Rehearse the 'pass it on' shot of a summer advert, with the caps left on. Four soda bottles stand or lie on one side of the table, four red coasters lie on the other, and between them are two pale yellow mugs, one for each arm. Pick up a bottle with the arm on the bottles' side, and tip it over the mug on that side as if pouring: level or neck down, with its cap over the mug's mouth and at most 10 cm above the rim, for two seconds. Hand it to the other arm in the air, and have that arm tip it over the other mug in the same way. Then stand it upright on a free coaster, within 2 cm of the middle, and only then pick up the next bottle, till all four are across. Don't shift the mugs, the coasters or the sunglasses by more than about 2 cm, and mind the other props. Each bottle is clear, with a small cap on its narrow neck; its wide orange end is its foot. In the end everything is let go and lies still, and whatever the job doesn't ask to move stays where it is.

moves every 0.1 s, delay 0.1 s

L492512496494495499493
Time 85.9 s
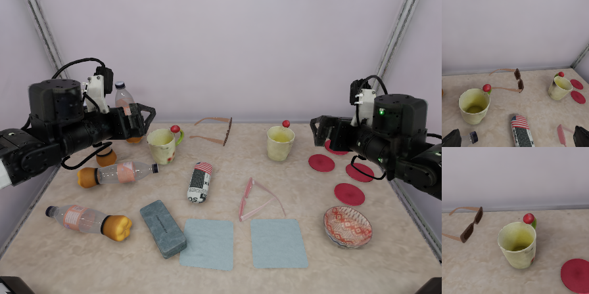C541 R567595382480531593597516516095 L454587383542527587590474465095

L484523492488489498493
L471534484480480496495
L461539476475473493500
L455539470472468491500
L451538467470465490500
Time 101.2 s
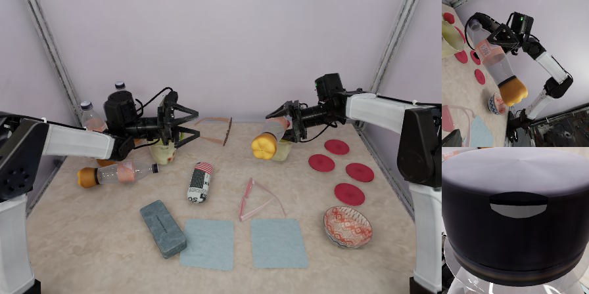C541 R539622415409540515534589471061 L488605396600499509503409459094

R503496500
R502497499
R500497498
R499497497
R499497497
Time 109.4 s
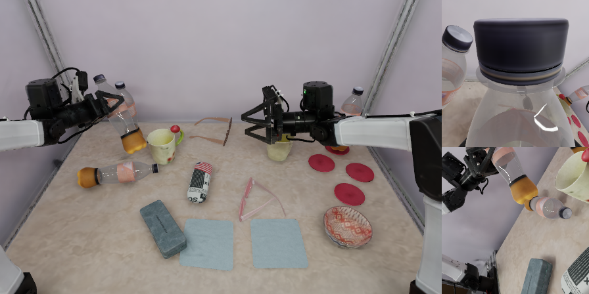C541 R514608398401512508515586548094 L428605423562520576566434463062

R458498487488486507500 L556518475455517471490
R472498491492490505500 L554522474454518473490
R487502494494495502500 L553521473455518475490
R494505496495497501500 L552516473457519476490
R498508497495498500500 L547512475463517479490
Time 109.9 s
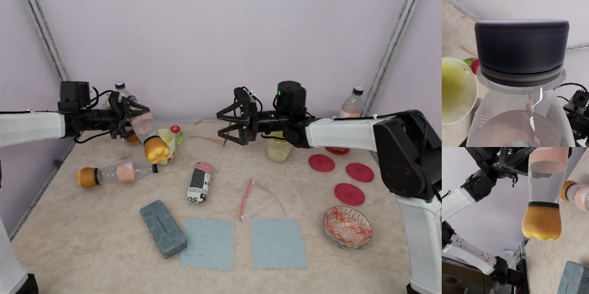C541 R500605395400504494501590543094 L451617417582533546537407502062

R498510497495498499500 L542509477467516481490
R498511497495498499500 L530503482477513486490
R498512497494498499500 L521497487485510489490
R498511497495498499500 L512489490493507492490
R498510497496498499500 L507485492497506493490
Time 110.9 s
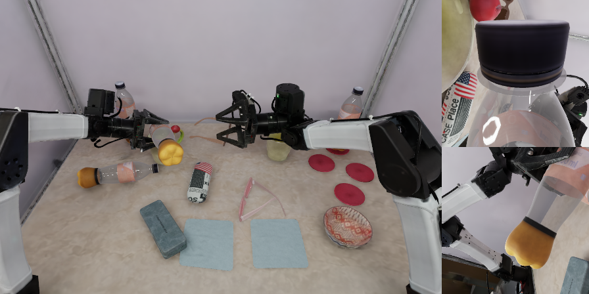C541 R499607394400503492500592539094 L462625413590533528526407526062

R501502500 L503487494500504496490
R500502500 L502491495501503498490
L501494497
L500496499
L499496500
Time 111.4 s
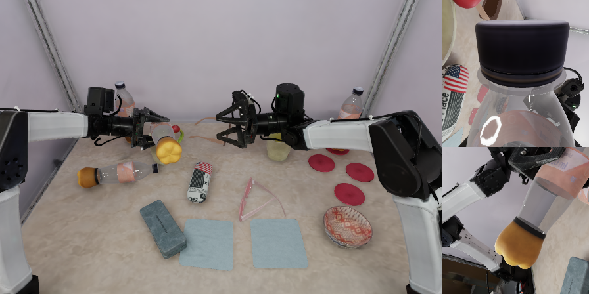C541 R499607394400503492500592539094 L463622412593529524523406526062

L499497500
L499498499
L499498499
L499498499
L499498500
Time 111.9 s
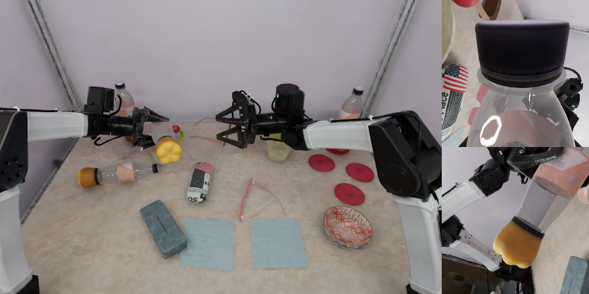C541 R499607394400503492500592539094 L463622412593529523523406526062

L499498500
L499498500
hold
hold
hold
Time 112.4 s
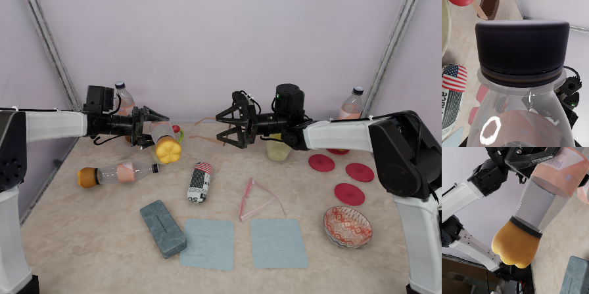C541 R499607394400503492500592539094 L463621411593529524523406525062

L500502501
L500502501
L500502501
L500502501
L500502501
L500502501
L500501502
L506491499506501498490
L512481497512503497490
L526469490523508495490
L538460484531512494490
L550458482538516492490
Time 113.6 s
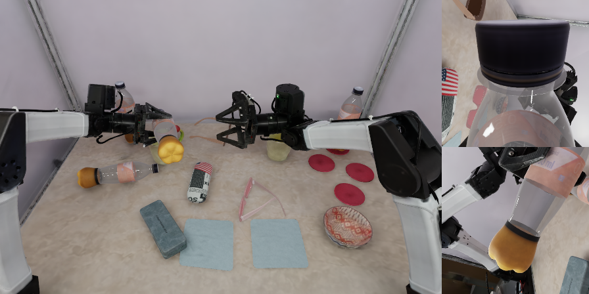C541 R499607394400503492500592539094 L467617410594525523522403514062

L558460484541518491490
L559467486539518490490
L558474489536517490490
L554488500526511492490
L550500507516505495490
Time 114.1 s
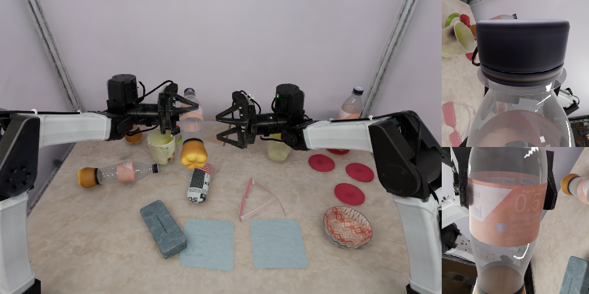C541 R499607394400503492500592539094 L492601403600506508508407465062

L546509510506501498490
L544512512500498500490
L533510509499499500490
L524510505498500500490
L512512506497499501490
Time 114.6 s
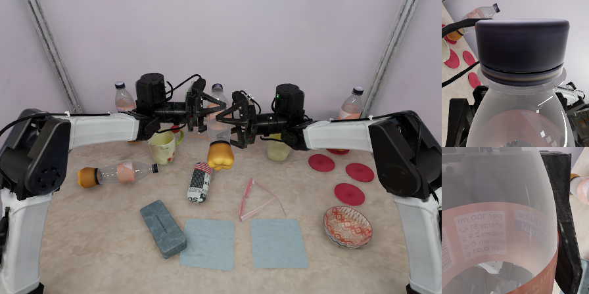C541 R499607394400503492500592539094 L507600401600503501503409458062

L505513509496498501490
L503513510496498501490
L503513510497498501490
L503513509497498501490
L503513509497498501490
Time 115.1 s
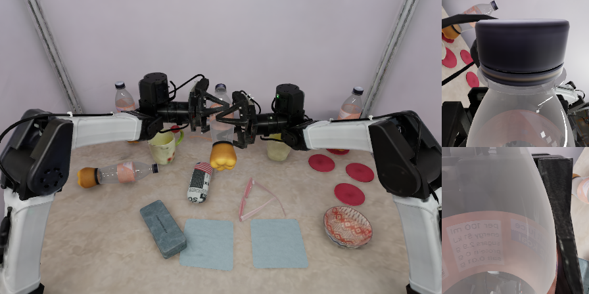C541 R499607394400503492500592539094 L508600401600503501503409459062

L503513508497498501490
L502510506497498501490
L501503504
L500498501
L500496500
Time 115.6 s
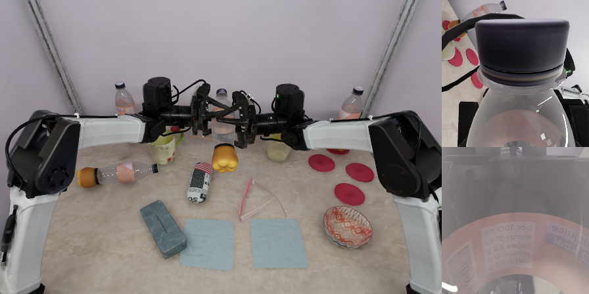C541 R499607394400503492500592539094 L509604403600505502505408462062

L500497499
L500497499
L500497499
L500497499
L500497499
L500497499
L500498499
L500498499
R500500500500500500460 L500498499
R500500500500500500460 L500498499
R500500500500500500460 L500498499
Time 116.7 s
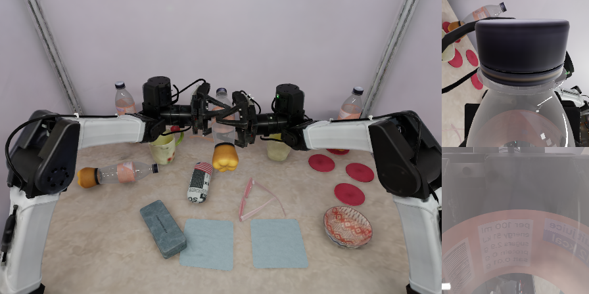C541 R499607394400504492500592539061 L509604403600504502505408462062

R500499500500500500472
R500499500500500500473
R500500500500500500473
R500496500501500500490 L500503499499500500534
R500493500502500501490 L500507499498501501534
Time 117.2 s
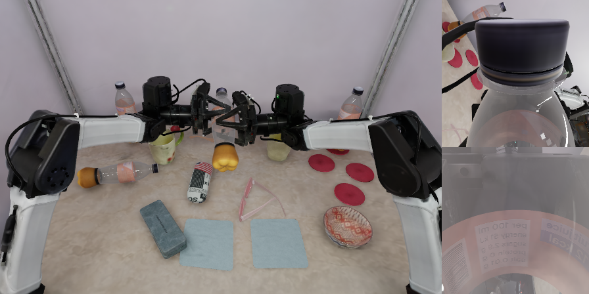C541 R499608394400504492500592539061 L509604403600504502505408462063

R509489501499503500490 L489506496499502501530
R517483502498506499490 L477506494
R531488506490512495490 L453504492
R542486510485517493490 L433500490501503500500
R557489519478524490490 L431491497504501499500
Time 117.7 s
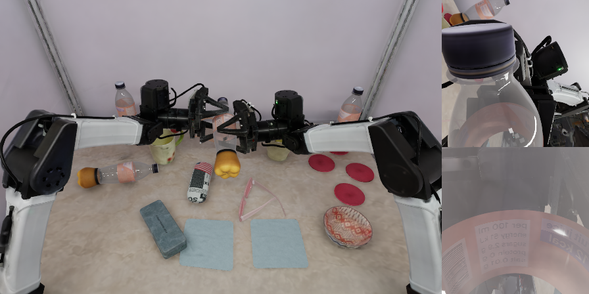C541 R502614392401509493507595529061 L504606401600506501506406466094

R565493526474528489490 L442488500506500498500
R566497526472529489490 L470497496504501499500
R564501524470528490490 L487511494
R557500521474525492490 L496516494499503501500
R553499520478522494490 L496516496
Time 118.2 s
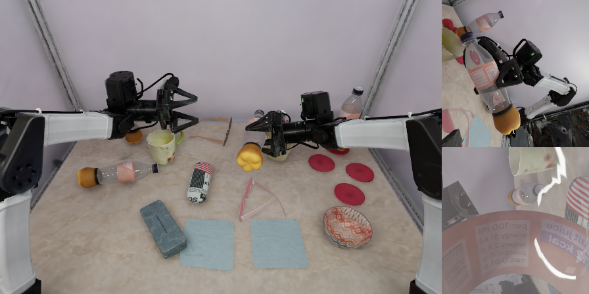C541 R524621401406528518527596489061 L487599403600503504504408461094

R539492516487516497490 L496516496
R528485512494510500490 L496516497
R515476508500505502490 L496517497
R508472505504503503490 L496517497
R506470505505502504490 L497515497
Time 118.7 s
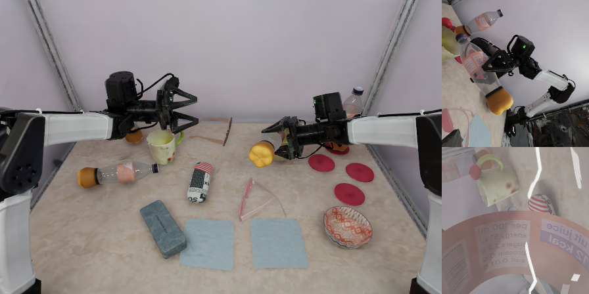C541 R535628405412539526530589466061 L487600402600503503504408461094

R505469506506502504490 L498510498
R505469506506502504490 L499506500
R505469506506502504490 L500504501
R505469506506501504490 L500503501
R504471505507501503490 L500503502
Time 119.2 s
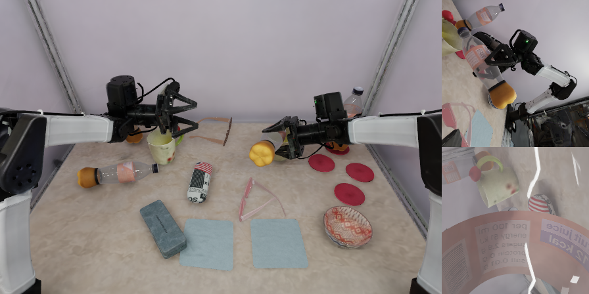C541 R536627405412539527529589465061 L487602401600504502504408461094

R501478504506500503490 L500503502
R498486503504499502490 L500503502
R497493502502499501490 L500503502
R497499501 L500503501
R498502499 L500503501
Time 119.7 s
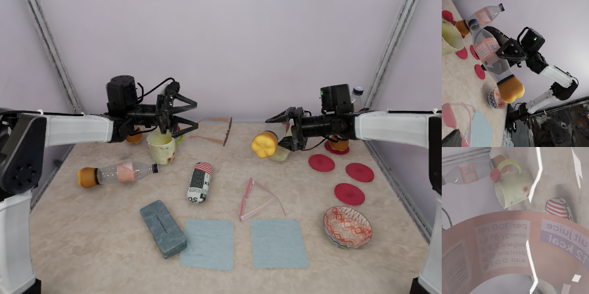C541 R537619407412535530526592470061 L487602401600504502504408461094

R498504498 L500503501
R498504498 L500503501
R498504499 L500502501
R498504499
R498504499
